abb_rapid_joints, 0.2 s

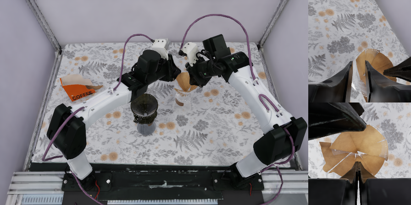R joints 21 90 92 -56 -18 -23, 336 -121 239, 39 51 -77, 79 -62 -1, 0. L joints -42 100 81 -1 1 -26, 384 -61 251, 69 -65 -33, -51 -75 43, 20. Camera -160 11 953, 49 2 -87, 0 -100 -2
T_ROB_R: MoveAbsJ [21.3,90.1,91.8,-55.6,-18.4,-22.7], vmax, fine, tool0;
T_ROB_R: g_MoveTo 0.5;
T_ROB_L: MoveAbsJ [-41.8,99.5,81.4,-1.3,1.5,-25.8], vmax, fine, tool0;
T_ROB_L: g_MoveTo 19.6;

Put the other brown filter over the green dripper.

T_ROB_R: MoveAbsJ [21.4,92.2,100.4,-62.2,-18.3,-22.7], vmax, fine, tool0;
T_ROB_L: MoveAbsJ [-40.2,99.8,87.7,-7.7,2.9,-25.3], vmax, fine, tool0;
T_ROB_L: g_MoveTo 20.0;
